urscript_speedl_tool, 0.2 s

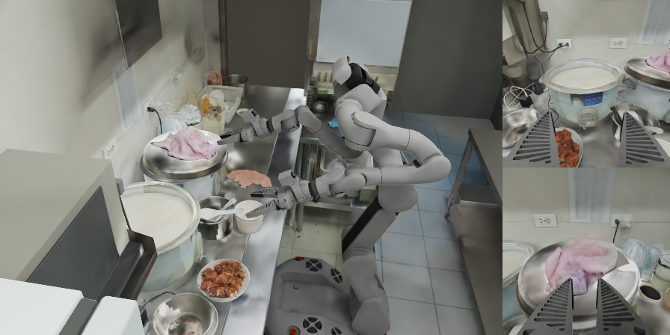R -135 1040 1749, -89 40 20, 22 0 98, 43. L -1 1069 1310, -91 39 11, 13 3 99, 119. Camera 1402, 0 56 83, 100 0 0

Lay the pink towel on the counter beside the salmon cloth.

speedl(in_tool([0.033, -0.050, 0.061, -0.03, -0.06, 0.00]), a=5) # right
rq_move(161) # right
speedl(in_tool([0.000, 0.000, 0.000, 0.00, 0.00, 0.00]), a=5) # left
rq_move(3) # left
